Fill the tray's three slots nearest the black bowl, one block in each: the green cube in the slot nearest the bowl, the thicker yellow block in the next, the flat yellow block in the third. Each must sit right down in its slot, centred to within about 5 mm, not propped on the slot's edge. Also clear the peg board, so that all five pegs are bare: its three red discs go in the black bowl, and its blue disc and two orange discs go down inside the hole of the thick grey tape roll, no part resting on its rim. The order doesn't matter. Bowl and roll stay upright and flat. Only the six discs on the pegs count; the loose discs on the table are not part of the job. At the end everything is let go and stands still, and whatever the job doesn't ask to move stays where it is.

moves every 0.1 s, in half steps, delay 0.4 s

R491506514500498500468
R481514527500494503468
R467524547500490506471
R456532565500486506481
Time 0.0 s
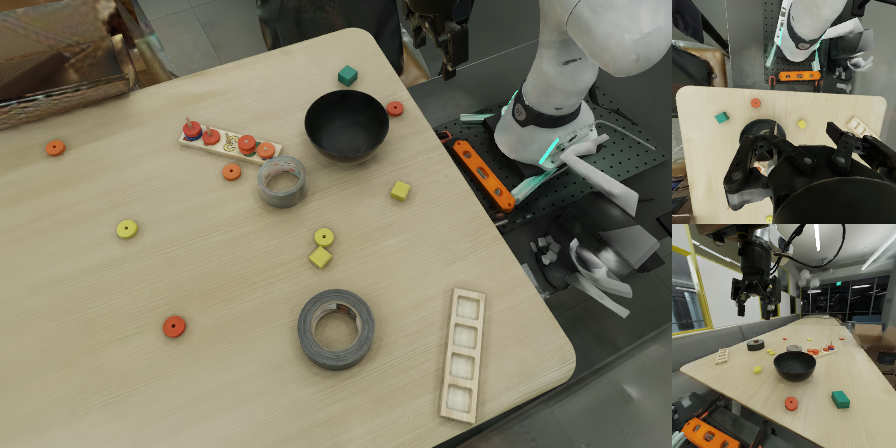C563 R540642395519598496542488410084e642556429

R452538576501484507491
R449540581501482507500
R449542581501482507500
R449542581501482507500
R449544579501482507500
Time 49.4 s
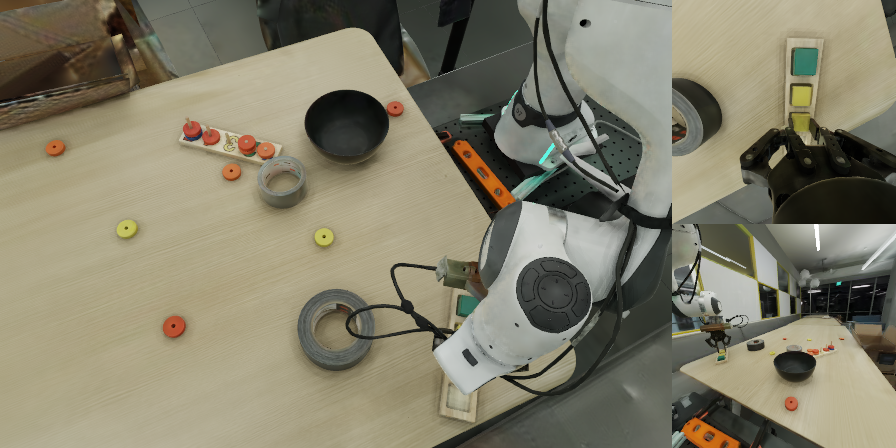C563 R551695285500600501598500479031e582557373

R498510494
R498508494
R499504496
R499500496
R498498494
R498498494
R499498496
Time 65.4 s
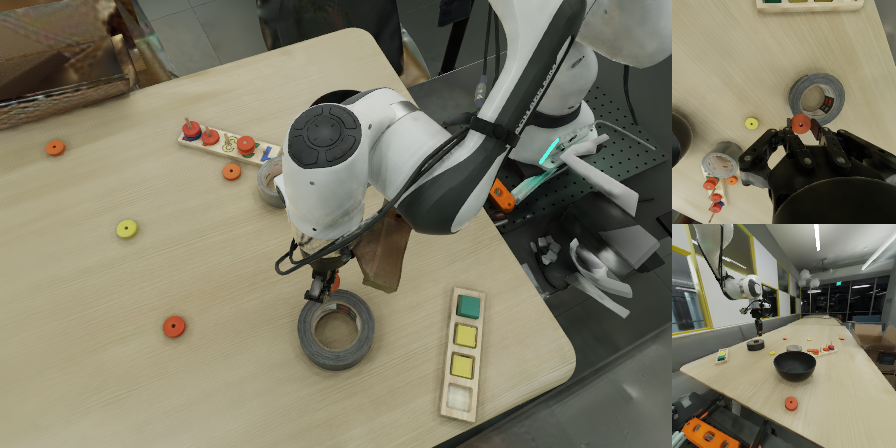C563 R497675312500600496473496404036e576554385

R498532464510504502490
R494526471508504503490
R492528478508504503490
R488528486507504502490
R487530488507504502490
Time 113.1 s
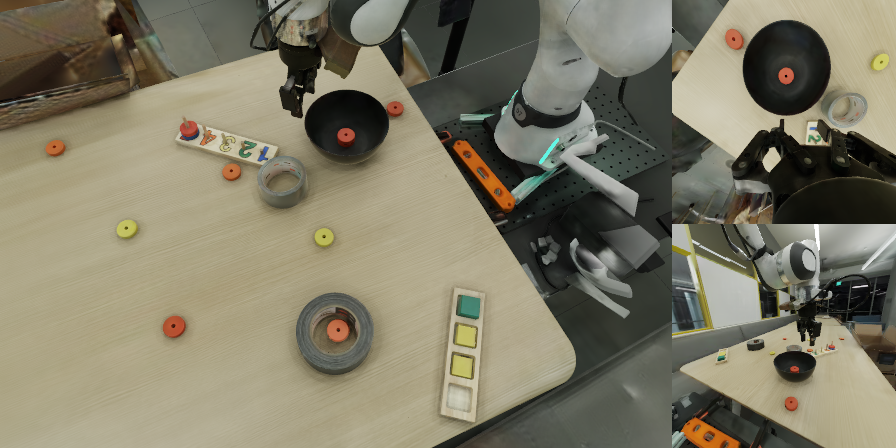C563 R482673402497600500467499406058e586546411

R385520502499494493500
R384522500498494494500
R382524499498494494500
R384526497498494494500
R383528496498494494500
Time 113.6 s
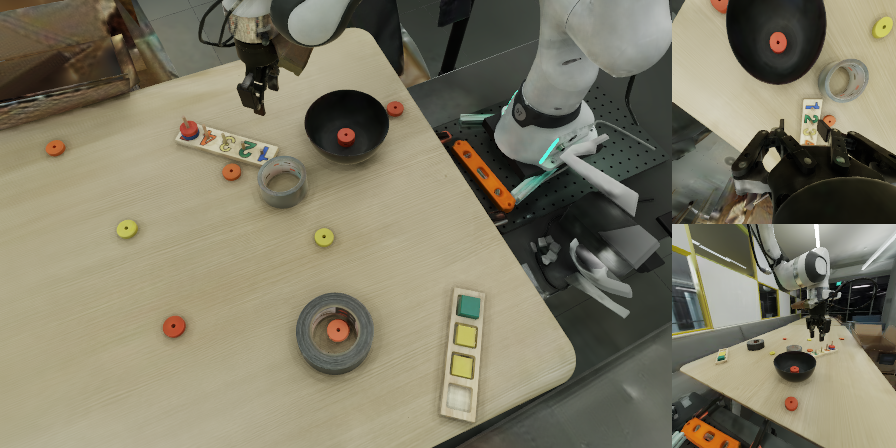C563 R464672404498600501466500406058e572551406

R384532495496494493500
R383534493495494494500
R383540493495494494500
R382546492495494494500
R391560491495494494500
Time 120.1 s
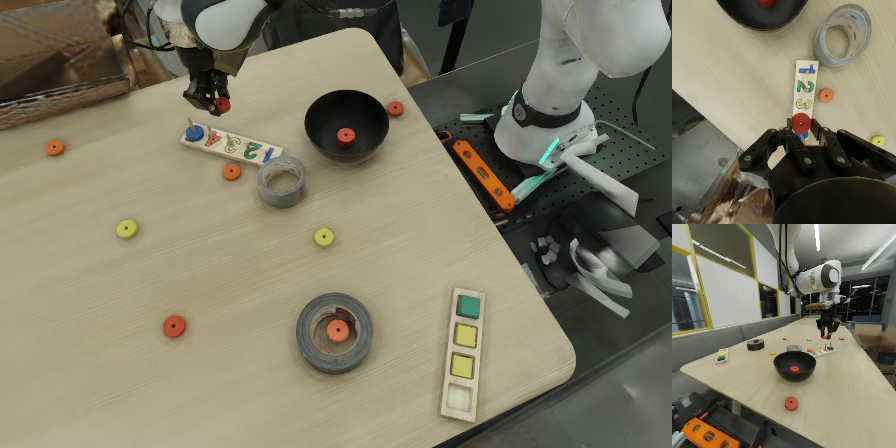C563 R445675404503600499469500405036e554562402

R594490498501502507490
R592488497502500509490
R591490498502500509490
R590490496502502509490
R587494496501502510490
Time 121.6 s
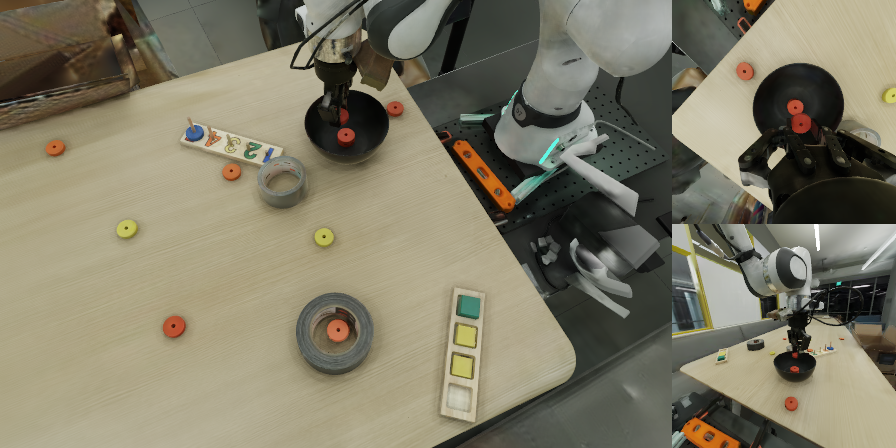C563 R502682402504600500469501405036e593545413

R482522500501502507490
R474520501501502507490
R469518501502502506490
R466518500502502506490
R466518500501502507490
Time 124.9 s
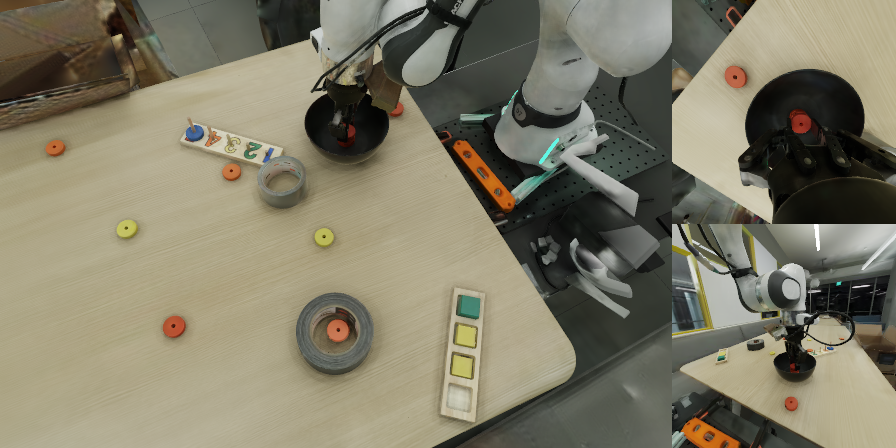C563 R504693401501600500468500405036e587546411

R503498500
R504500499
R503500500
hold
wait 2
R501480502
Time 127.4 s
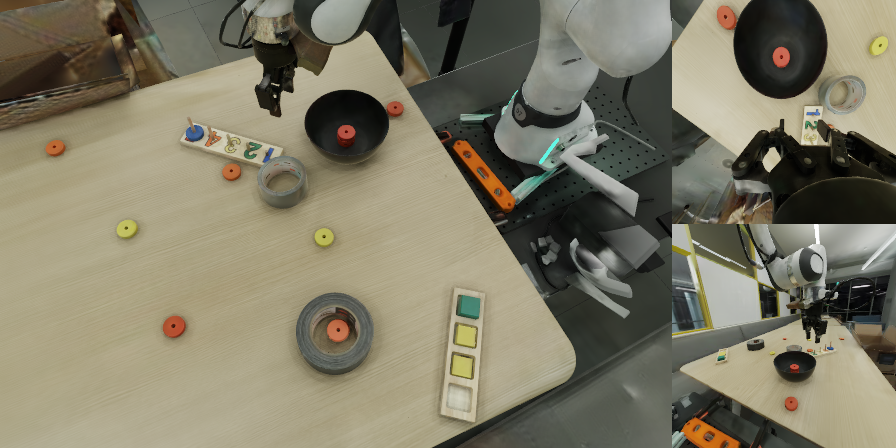C563 R471673403498600499468499405058e577549408

R375526500
R374530498
R374534495
R376540494
R376548494
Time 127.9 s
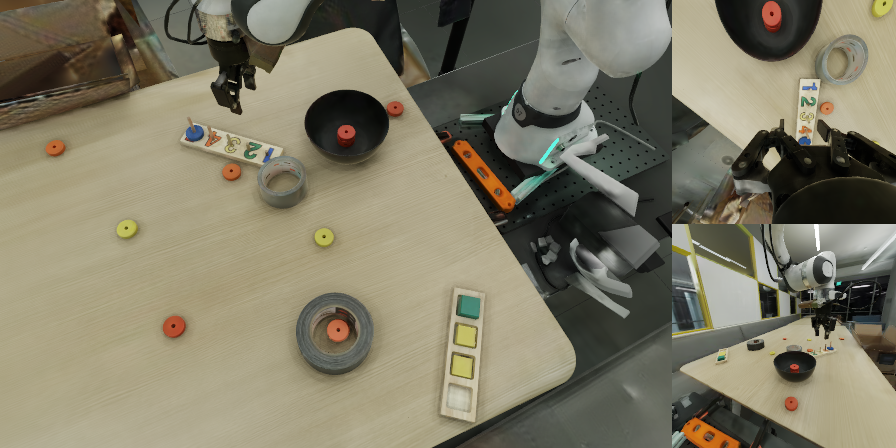C563 R453672404498600500467499406058e563556405

R391566491
R407584491
R434576488
R455578488
R470572487
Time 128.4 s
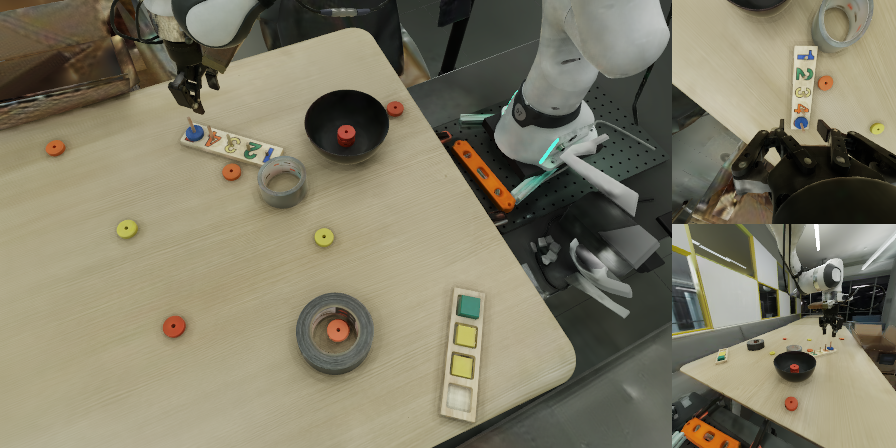C563 R435674405499600500467500406058e550566403

R477568486
R480562486
R478552487
R480548489
R480544489
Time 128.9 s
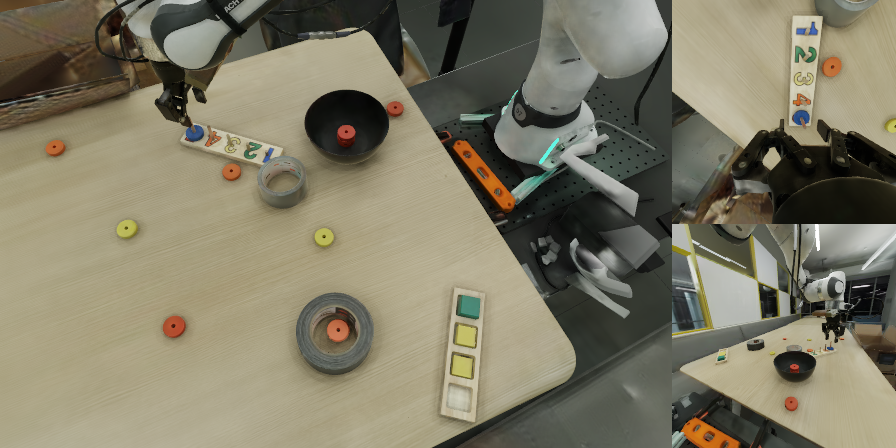C563 R428684406500600500467501406058e541575402

R480544489
R480544489
R481546487
R481546487
R481542487
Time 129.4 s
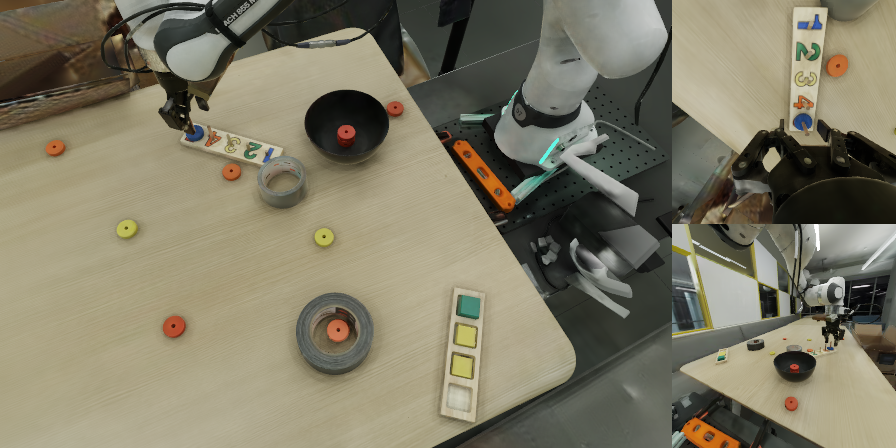C563 R428689406501600500467501406058e539578402

R481536487
R481532487
R481528487
R481526487
R484524490
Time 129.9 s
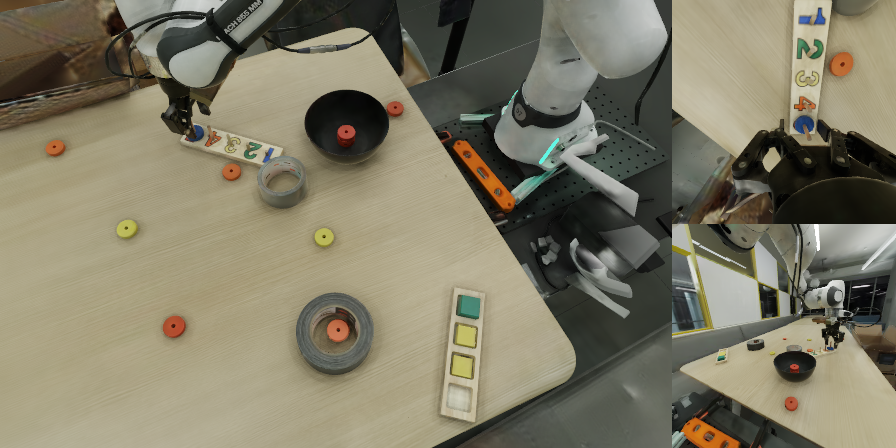C563 R428693406501600500467501406058e538579401

R486518493
R492510497
R496502498
R500496500
R503494500
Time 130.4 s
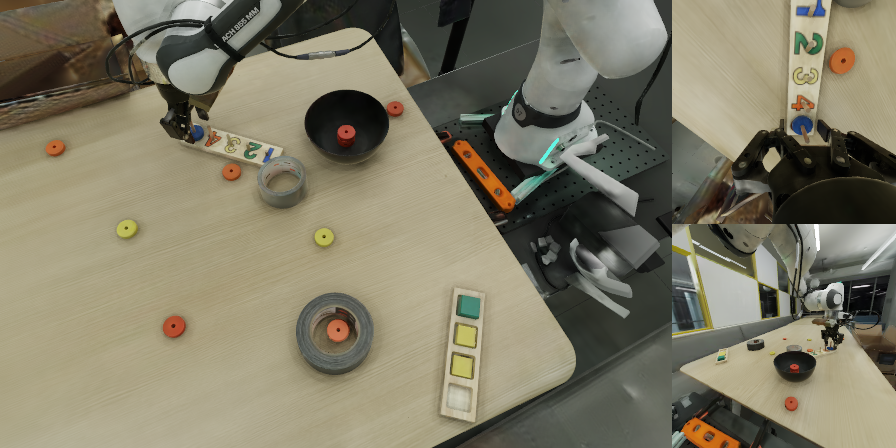C563 R426696404500600500468500405058e536581401

R506494500
R506496500
R507496502
R507496502
R507496502
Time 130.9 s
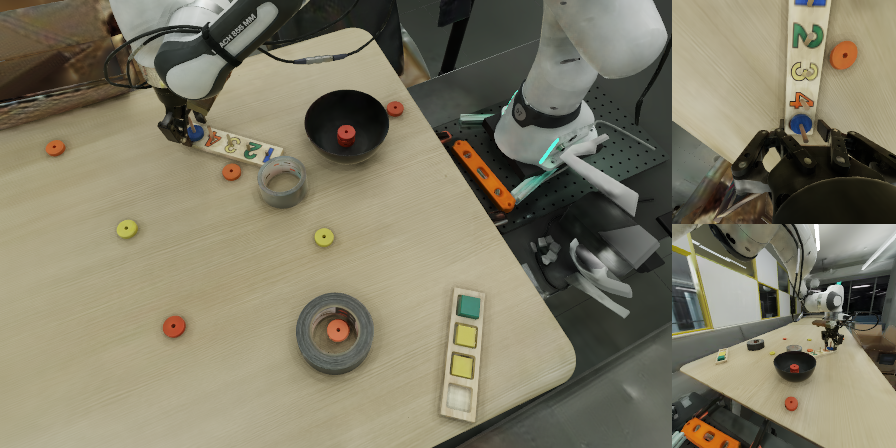C563 R424697404500600500468500405058e535583401

R507496502
R507496502
R506496500499500498460
R507496499499500498460
R507498499499500498460
R508500501500500497460
R508500501500500497465
R506500500500500500465
R504500499500500500465
hold
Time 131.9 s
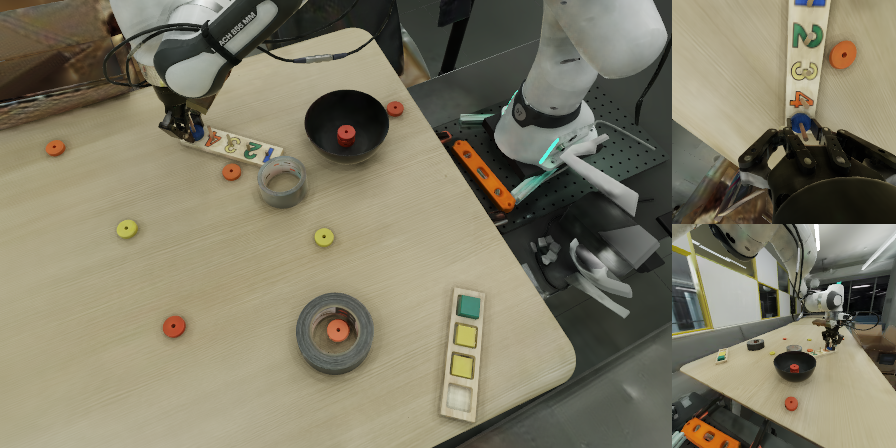C563 R424696404500600500468500405036e535583401

hold
hold
hold
R497492500
R498484501
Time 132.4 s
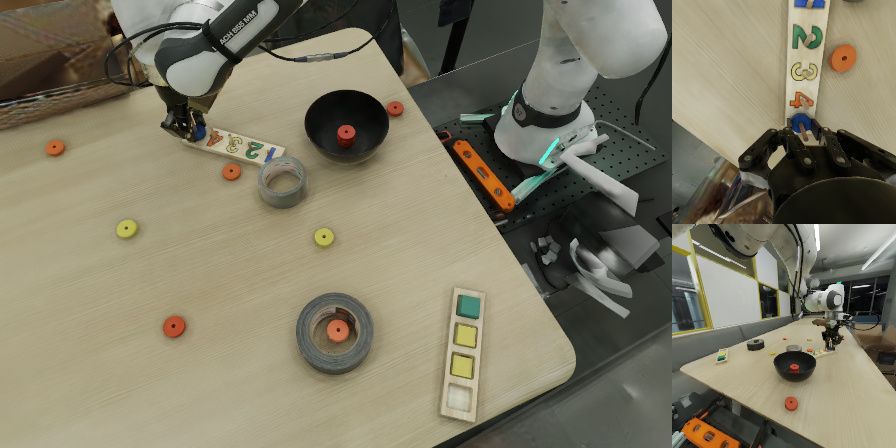C563 R425696404501600500468500405036e536582401

R497470503
R500458503
R500444503
R503432503
R503426503
R501422504
R511428491
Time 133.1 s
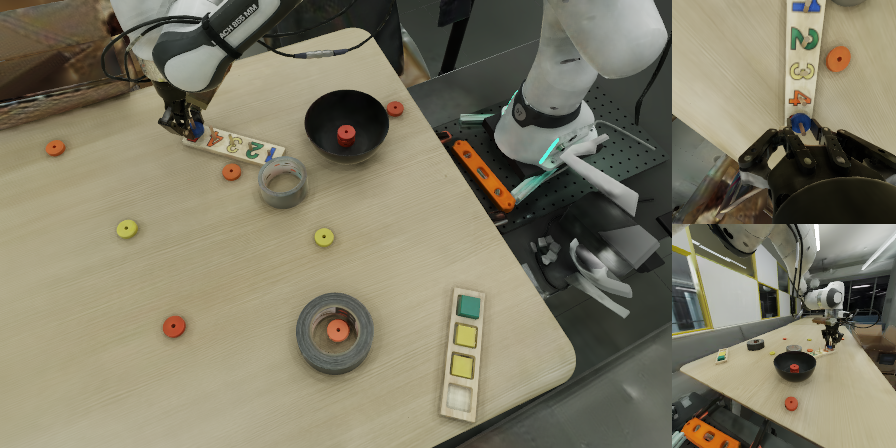C563 R425693404500600499468499405036e537580401

R520434477
R534450457
R547464444506500498490
R557478437506502498490
R560486438507504499490
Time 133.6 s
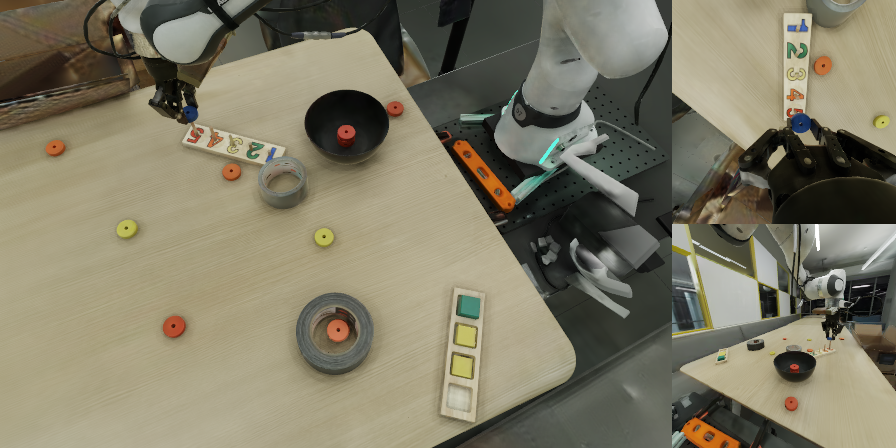C563 R426681403500600498468498405036e540575402

R560490438507506499490
R555492439507506502490
R553492439508506503490
R550494438507506505490
R550494438507506505490
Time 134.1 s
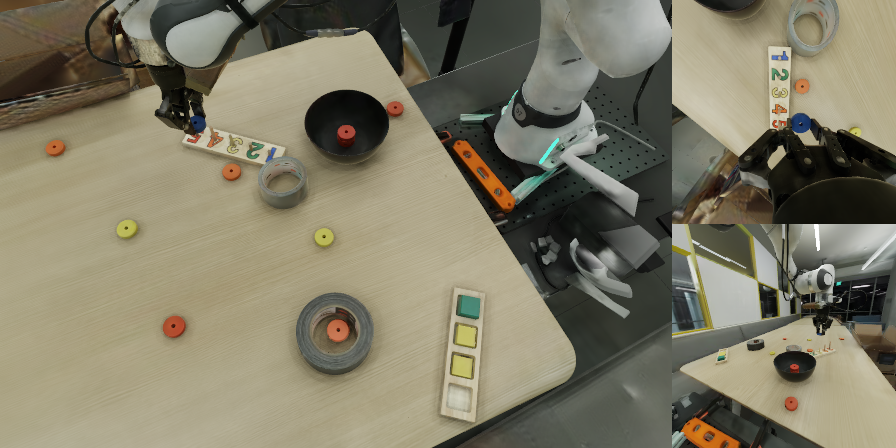C563 R434673389502600497470497405036e547568398

R548496437507504505490
R547496435505504506490
R546496434505504506490
R546496434505506506490
R546494434505506506490
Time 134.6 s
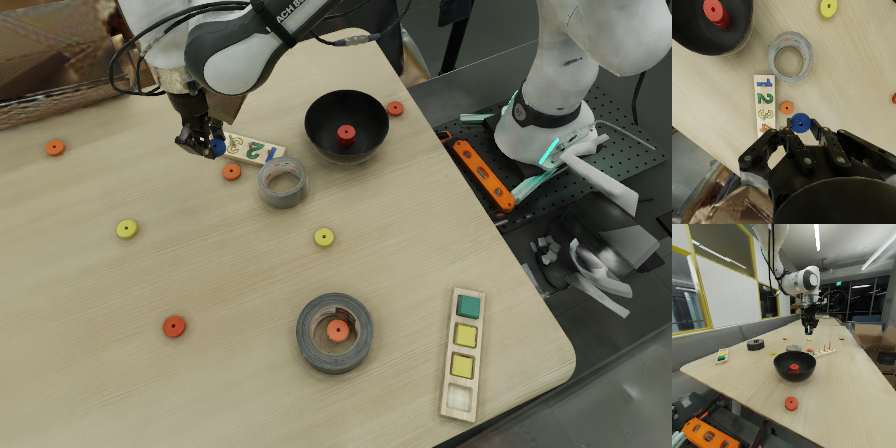C563 R445673375503600498470499405036e555563395

R543494434505506506490
R543494434505504506490
R542494432505504506490
R540494433505504506490
R539494432504506507490
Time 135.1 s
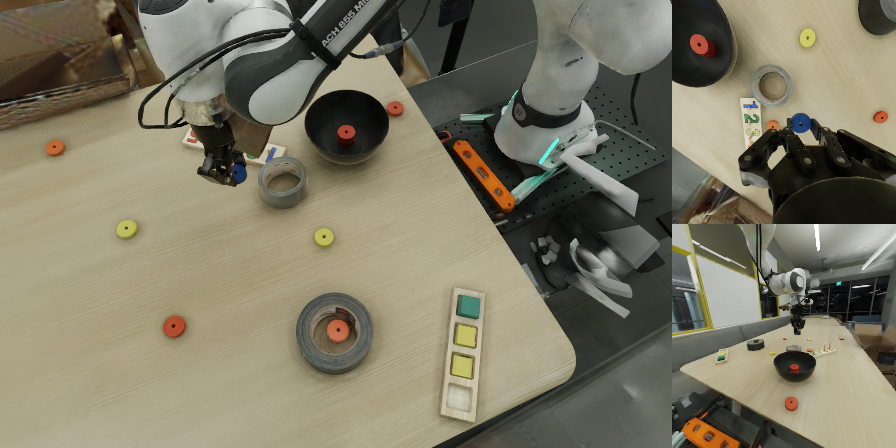C563 R456673361503600498470499405036e561559392

R538494430504506507490
R538494430504506507490
R538494430504506507490
R538494430504504507490
R536494429504504507490
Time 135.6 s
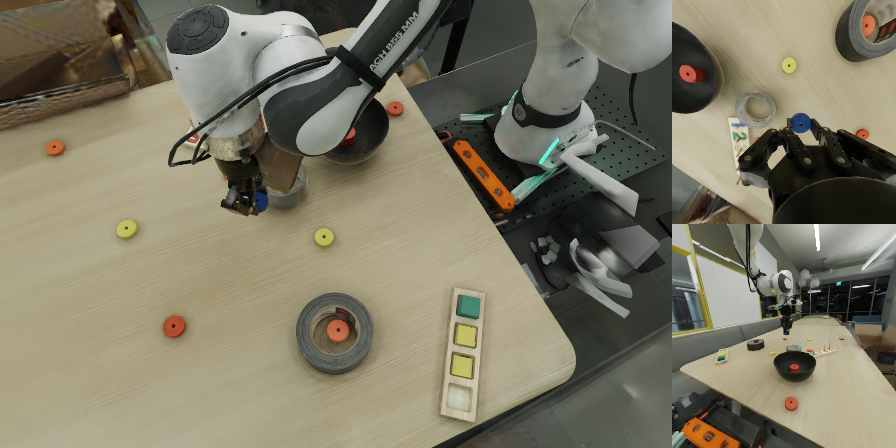C563 R467673347503600498470499405036e566557390

R536492429504506507490
R535492427504506507490
R535494427504506507490
R535496427504504507490
R533498429502504506490
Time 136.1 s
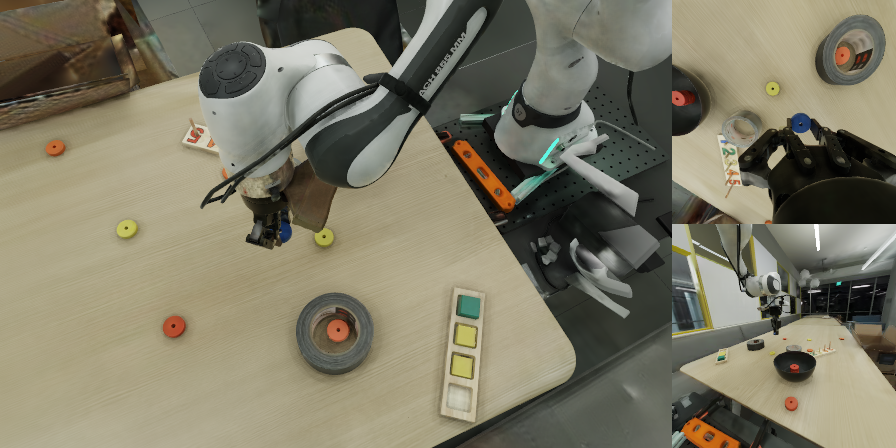C563 R477673333503600499470500404036e569556388

R532500427502506506490
R531504426502506506490
R531510426504506507490
R530520424502506509490
R525528425502506509490
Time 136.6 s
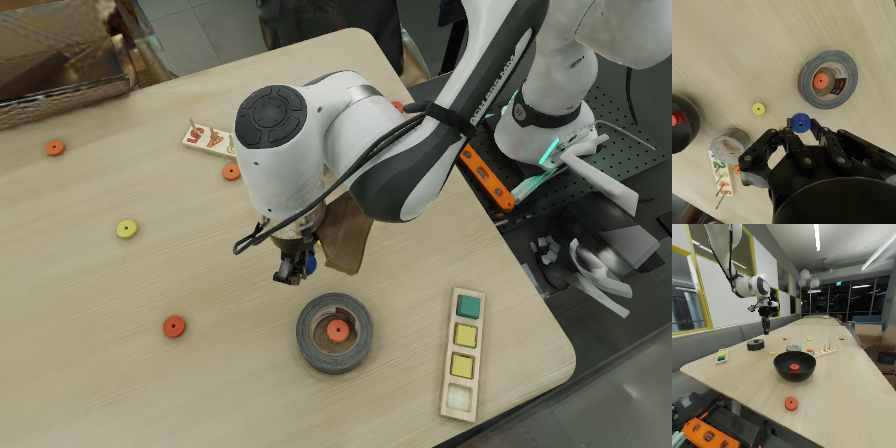C563 R488673319503600499471500404036e572555385

R508526442504506507490
R499534453502504506490
R490536461502504506490
R486538462501506507490
R486536462501506507490
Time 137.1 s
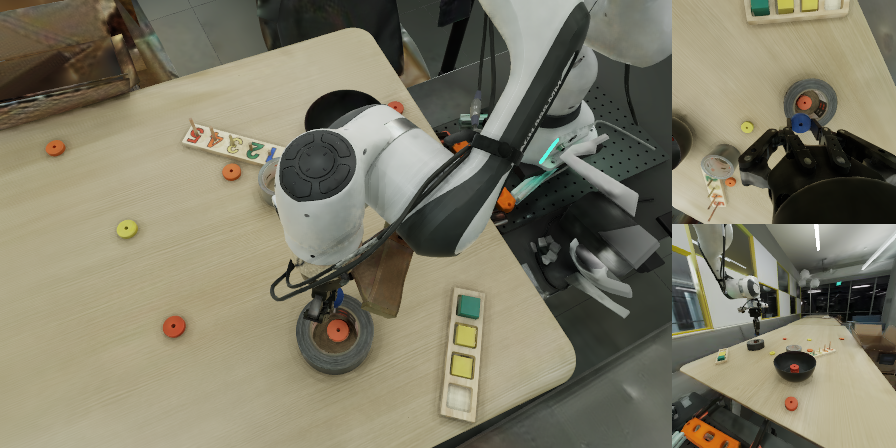C563 R498674306503600499470500405036e574556381

R482526468501506507490
R479524473501504507490
R476522478501504507490
R475522480501504507490
R476524481502504506490
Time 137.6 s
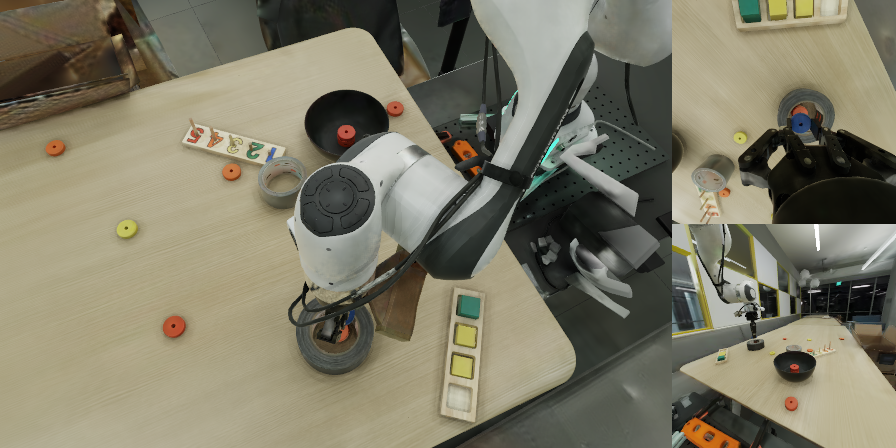C563 R502680301503600499470500405036e573557378

R476526481502504506490
R477526480501504507490
R477520480501504507490
R477514480501506507490
R477508483501506507490
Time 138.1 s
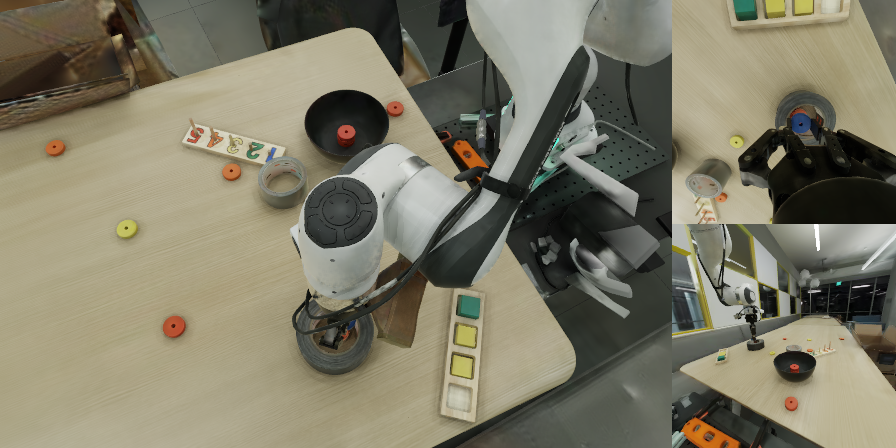C563 R502683301503600500470500405036e572559377

R477506483501504507490
R477504483501504507490
R477506483502504506490
R480506483
R483504486
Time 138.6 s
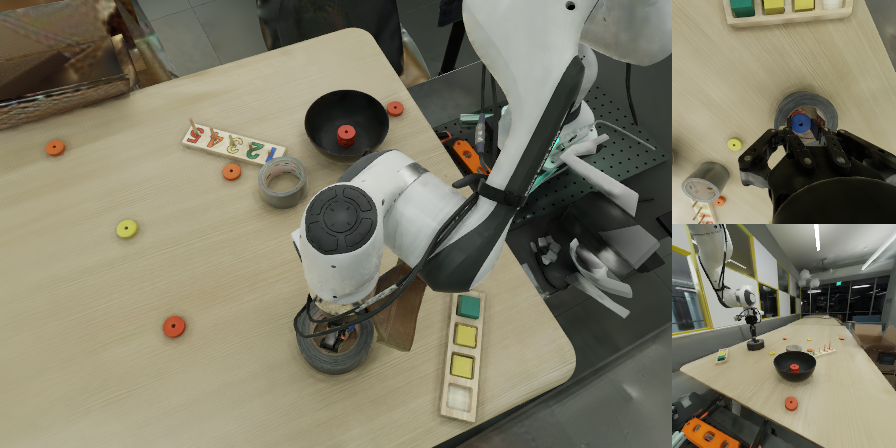C563 R502685300503600500470500405036e571560376

R486504491
R492502497
hold
R501498504
R502496506
